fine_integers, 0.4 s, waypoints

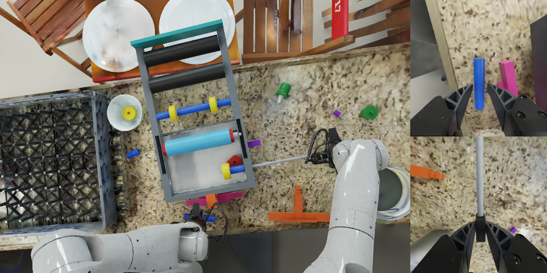R 429 -480 93, 0 0 -100, 98 20 0, 16. L 187 -60 31, 0 0 -100, 100 -3 0, 39. Camera 476 -204 1101, 0 12 -99, 1 -99 -12
42883,-48024,9312,19827,24360,67,1588,18744,-6023,3086,-22546,-21855,-8,3941

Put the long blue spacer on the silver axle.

42900,-48018,9316,19810,24380,42,0,18669,-5971,1694,-22558,-21818,5,3916
